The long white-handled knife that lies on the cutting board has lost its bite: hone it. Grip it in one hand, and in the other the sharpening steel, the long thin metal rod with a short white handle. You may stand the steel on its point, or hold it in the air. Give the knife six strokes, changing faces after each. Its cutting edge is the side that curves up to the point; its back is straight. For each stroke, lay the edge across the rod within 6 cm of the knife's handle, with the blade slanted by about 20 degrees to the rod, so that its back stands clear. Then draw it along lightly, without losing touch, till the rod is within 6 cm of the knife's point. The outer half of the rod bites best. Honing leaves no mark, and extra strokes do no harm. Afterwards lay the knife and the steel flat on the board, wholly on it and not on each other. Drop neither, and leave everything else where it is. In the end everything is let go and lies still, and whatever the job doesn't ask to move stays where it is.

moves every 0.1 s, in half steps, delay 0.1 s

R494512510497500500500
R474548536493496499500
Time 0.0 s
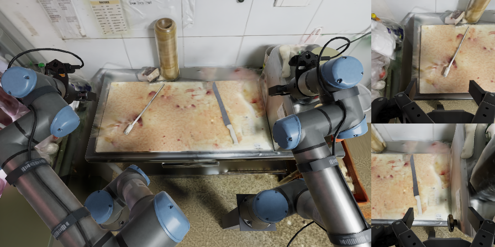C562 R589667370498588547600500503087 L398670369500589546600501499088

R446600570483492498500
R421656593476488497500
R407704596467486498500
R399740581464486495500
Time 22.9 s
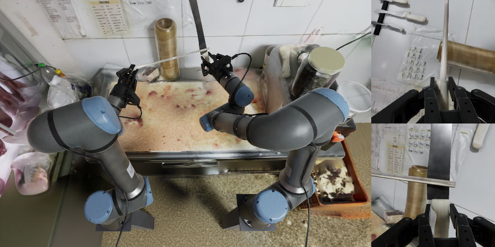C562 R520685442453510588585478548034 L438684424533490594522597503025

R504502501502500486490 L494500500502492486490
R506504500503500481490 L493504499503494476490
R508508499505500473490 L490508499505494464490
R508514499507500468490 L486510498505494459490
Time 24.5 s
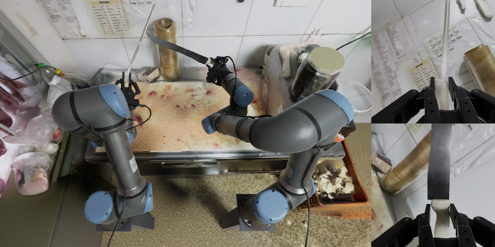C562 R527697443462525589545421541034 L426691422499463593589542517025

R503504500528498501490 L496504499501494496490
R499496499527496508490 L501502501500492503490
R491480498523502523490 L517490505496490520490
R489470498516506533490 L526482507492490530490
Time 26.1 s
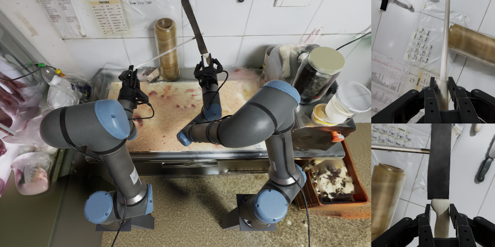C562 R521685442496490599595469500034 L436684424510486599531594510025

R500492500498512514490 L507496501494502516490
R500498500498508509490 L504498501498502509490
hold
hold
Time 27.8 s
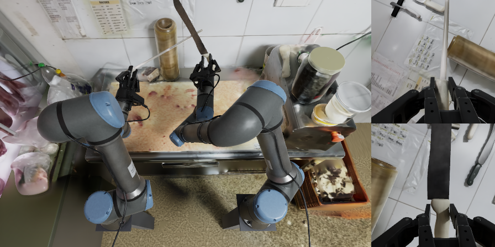C562 R523686442506483598589456487034 L436685424520476595548587511025

R513522503508502464490 L477512496513504455490
R513524503506504463490 L474514496513502455490
R513524503506504463490 L477516496513504455490
R513522503505504464490 L480516496511502454490
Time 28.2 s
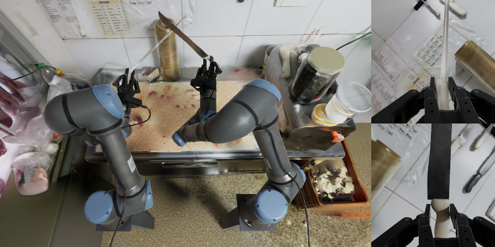C562 R525690443503477597577438483034 L431687423514464592570569517025

R513520503505506464490 L481512497510504455490
R513522503504504469490 L480514496508502461490
R516528503502502470490 L476516494508502467490
R514526502493498478490 L478516494507500474490
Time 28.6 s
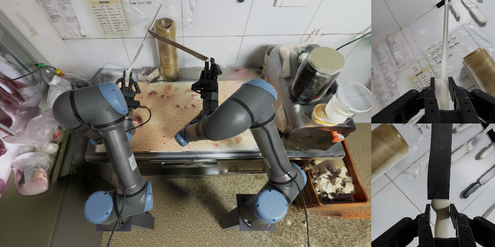C562 R527694443500474597561424480034 L428689422505455589586547519025

R511522502486498480490 L481512497504502480490
R504514501475500489490 L491508498501504490490
R501506501473504495490 L497506500499508499490
R493506496469502510490 L511510502497508516490
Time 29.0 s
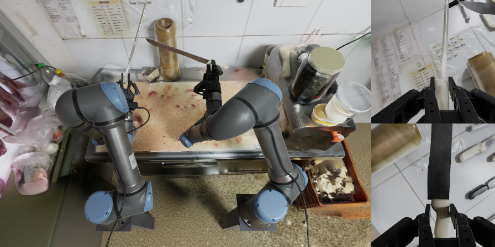C562 R528698444497484599552416488034 L425691421501453588591537518025

R483510495473498521490 L517514505493510529490
R481512494475490534490 L521514503493508542490
R484510497481486537490 L516512503493506544490
R487508497482482538490 L516508503494504546490
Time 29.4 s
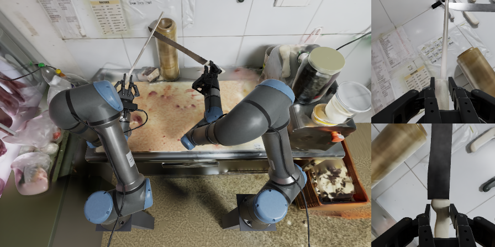C562 R525700443495501600563423504034 L428694422514458590584554512025

R486508495484482539490 L516510503494502546490
R486508495484482539490 L517510502494502546490
R484508497485482538490 L517510502493502547490
R486508498487480536490 L516510503493502547490
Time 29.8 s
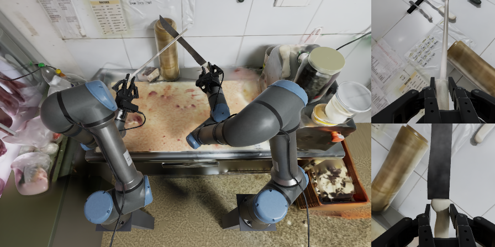C562 R522702442483508598579441519034 L431696423527467591565576508025

R486508495488480538490 L514508502493502547490
R488508495488482538490 L514510502494502546490
R488506495488484538490 L513508501494502546490
R491508498489482533490 L511508502495502541490
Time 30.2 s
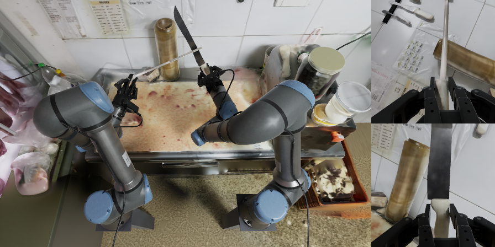C562 R519704442469510594587463533034 L434698423536481591540591503025

R491506498491482532490 L509504502495502539490
R494504500494484522490 L506502500497500527490
R496502499497488516490 L503500500498498520490
R500502500499488507490 L501502499501492508490
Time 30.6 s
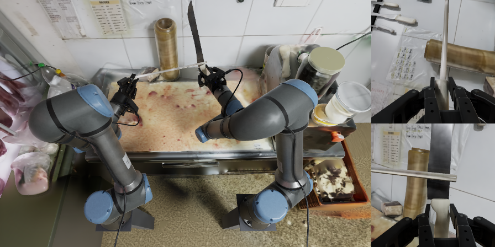C562 R518705441457509590588480544034 L435699423540491591520598501025

R500500500500488503490 L501500501500488503490
R501500501500492500490 L500500500500486497490
R500500500500496497490 L500500500500488497490
R501500501502500491490 L497496497502492489490
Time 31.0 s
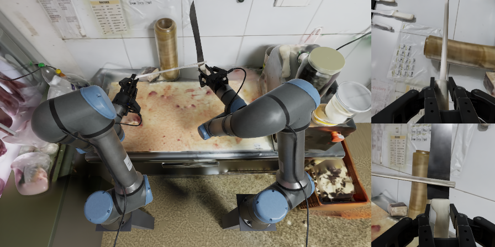C562 R517705441452508587585482549034 L435699424533492594518598502025

R504498501503500484490 L496494499503494481490
R509494502504500474490 L492494501504494469490
R510492501505500467490 L490494499505494461490
R514490502506500463490 L487492497506494454490
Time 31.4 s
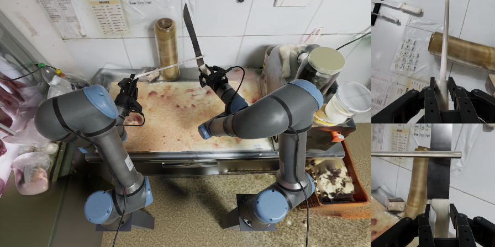C562 R518705441452512587582472549034 L434698423528486595530595505025

R517492502508500464490 L486492498507496453490
R514490502508498464490 L486490498506496454490
R517490502509498463490 L483490498506496454490
R519486503509498463490 L483488495506496454490
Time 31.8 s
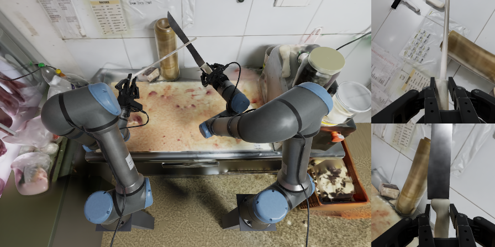C562 R520703442455519587573451548034 L432697423520475595556582510025

R521486503509498463490 L481490497507496453490
R520488504511496464490 L484490497507498453490
R519488503511494464490 L484490497507498453490
R519488503509496465490 L483488495507498456490
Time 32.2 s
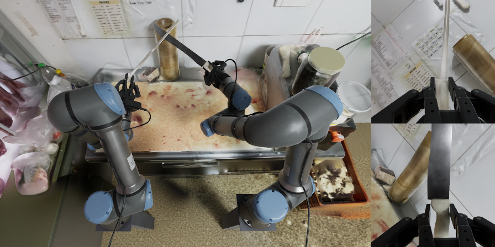C562 R524702442458524588558433546034 L429694422509467594577562514025

R519484503509496468490 L481488497507498458490
R517486505510502477490 L484490497505498470490
R513488503512504484490 L489492498504500480490
R509492502508504494490 L493496499502500491490
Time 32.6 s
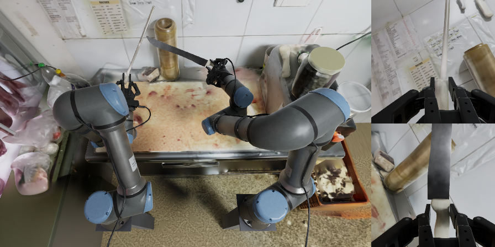C562 R527700443462526589545421542034 L426692422500462593589542517025

R504496498 L496498499
R501502499
hold
hold
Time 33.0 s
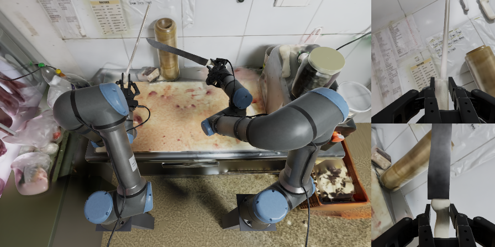C562 R527699443463524590543419540034 L425692422499462592590539517025

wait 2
R506510502486498498490 L496512499
R510522504470494498490 L494522498
R512526505463492497490 L493532496496504507490
R512524505467492498490 L494532495492506515490
R510524504471492496490 L491532495491508519490
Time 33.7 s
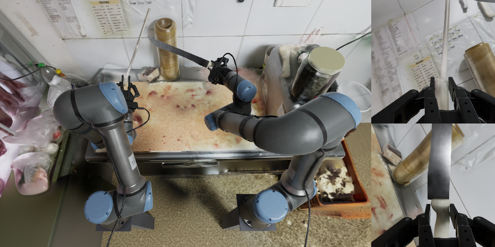C562 R529703444461539583541426554034 L424696421501463593590542516025

R512524505474494496490 L494532495489510522490
R510524504476494497490 L496532496487512526490
R509520502480496498490 L496530496486512525490
R509522502479494497490 L496526496486514528490
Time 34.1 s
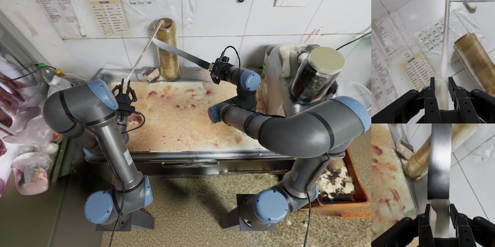C562 R531708444459553574537436567034 L423702420512471595583555507025

R507524501480494496490 L497528495483516531490
R506516502486496495490 L498518496489512525490
R504516501486498498490 L498520496487512523490
R506520502484496497490 L498524496485514526490
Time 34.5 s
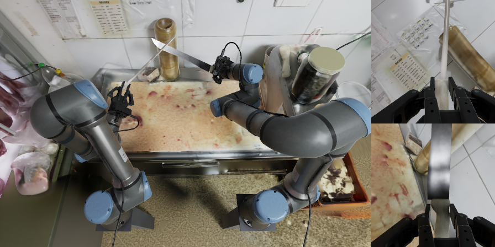C562 R532712444458562566533443575034 L422707419524482595573568495025

R504518501486496498490 L497522495486512525490
R504522501486496495490 L500520494487512523490
R504522501483496495490 L500524494484512524490
R504520501483496495490 L498522496484512524490
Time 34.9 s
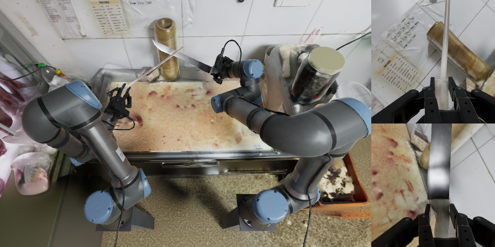C562 R533716445458569559531450581034 L422711419533495594562577483025

R504522501484496497490 L501522493484512524490
R503524500486496495490 L500526494484512524490
R504524501486496495490 L499524492484512524490
R503524500484496494490 L500526494484512521490
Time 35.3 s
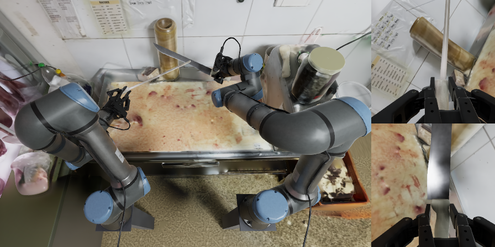C562 R534720445459576551527457586034 L422716417540510591548582470025

R503526500484496494490 L501526493481514521490
R503526500484496494490 L501528493481514521490
R503526500486496495490 L502526491481512521490
R503528500484496494490 L501528490483512519490
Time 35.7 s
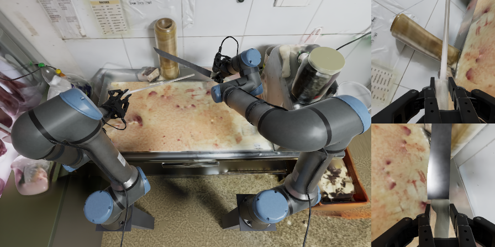C562 R534724444460582542524465591034 L422721416544526586534583457025

R501530499484494494490 L504530490481512521490
R501530499485494492490 L504530490480512520490
R500530497485496492490 L502530491480510520490
R500530497485496492490 L502530491481510518490
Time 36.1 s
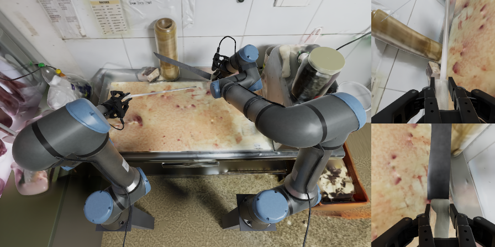C562 R535730444463587533520473594034 L422727414546542578521581445025

R498530496485496492490 L504530490480510517490
R498530496487494494490 L505530491480510514490
R498530496488496492490 L505528491480508514490
R496530496488494492490 L505530491481508512490
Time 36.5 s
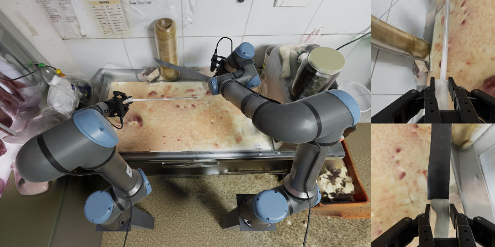C562 R535735443466591524517480597034 L422733413546556569510574433025

R496530496488496492490 L506530490478506513490
R496532496488494492490 L506530490479506511490
R497532495490496491490 L506530490479506511490
R494532495490494491490 L506530490479506508490
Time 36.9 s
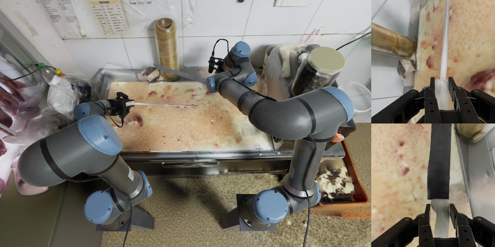C562 R535741443470594517513487598034 L423739411543568559502565424025

R494530495491496492490 L506528490479504508490
R493530493492494491490 L509528490481502507490
R493530493492496491490 L509530490479502506490
R493530493492494491490 L509530490480502504490
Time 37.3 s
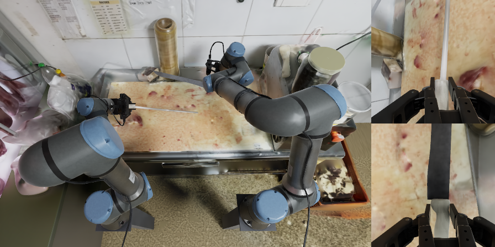C562 R534746442475596511510491599034 L424745409541577549497555416025

R493530493492496491490 L509530490479500503490
R493530493494494492490 L511530488479498503490
R490530494495496490490 L511530488479498503490
R490532494495494490490 L511530488480498501490
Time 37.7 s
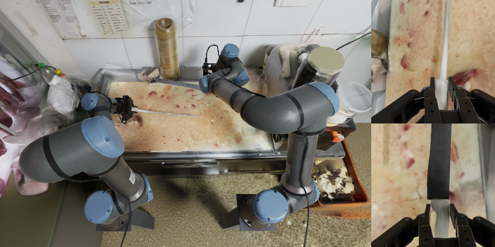C562 R533751440480598506507495600034 L426750407539584538497543410025

R488532492495496490490 L511530488480498501490
R491530492495494490490 L512528489479498500490
R494518495497498495490 L508518494486498501490
R494518495498496493490 L508516494487498499490
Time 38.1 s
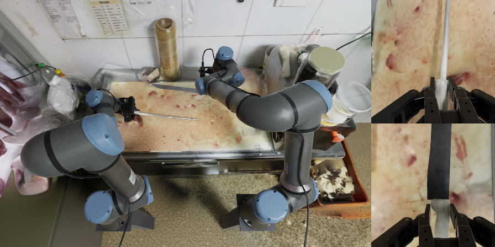C562 R532757439486599503504498600034 L428756404538588528498531405025

R493520496497498495490 L507518493487496499490
R490524494497496492490 L511522491483496498490
R493522493498496493490 L509520492486496498490
R493518493498496493490 L509516492489496498490
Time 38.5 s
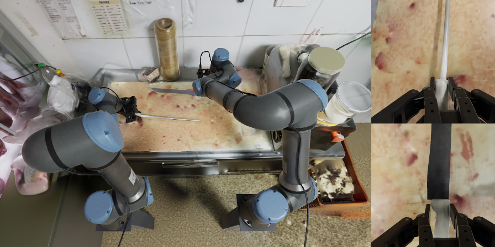C562 R531760438490599501502499600034 L429759403538590521500523403025

R494518495500496494490 L508516491489496498490
R491516495498498496490 L508514494489496498490
R493514496498498496490 L507512495489498498490
R494514495498498496490 L507512495490498499490
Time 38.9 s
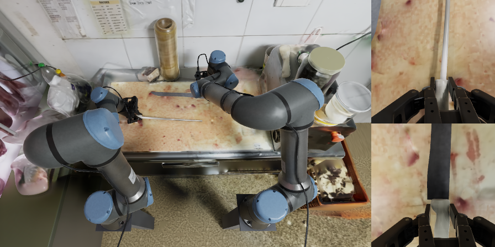C562 R530763438493600501500499600034 L430762402539591516503516401025

R496512496 L507510495492498501490
R496512496500498497490 L507510495493496499490
R496510496500498497490 L505508497494496498490
R496510496 L504506496494498498490
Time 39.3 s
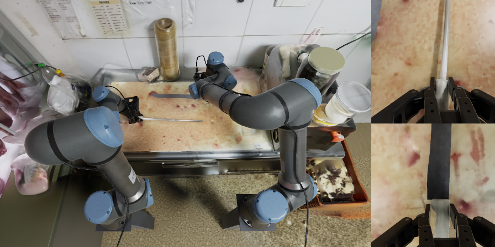C562 R529765437495600500500500600034 L431764401539591512505511401025

R496508496500498497490 L504506498494498498490
R494508498 L504504498
R496508496498498496490 L504506498494498500490
R497508497 L504504498
